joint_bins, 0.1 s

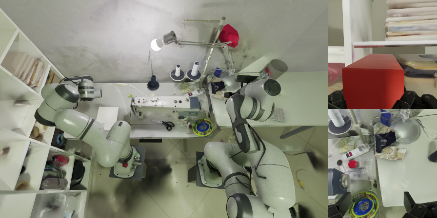R joints -3 -63 -7 -162 -3 125 -9, 344 -357 385, 45 1 -89, 1 -100 0, 88. L joints 79 42 -39 -122 135 85 -147, 355 906 195, -16 99 5, 99 16 -1, 73. Camera -197 32 1186, 46 3 -89, 9 -100 1

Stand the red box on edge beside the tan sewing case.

128 128 128 128 128 128 128 255 129 129 128 129 129 128 129 98
